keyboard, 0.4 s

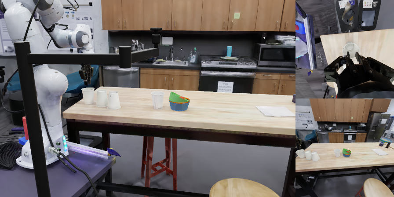R -367 351 1460, 1 100 -2, 29 1 96, 30. Camera 481, 0 29 96, 100 0 0

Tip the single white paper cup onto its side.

-
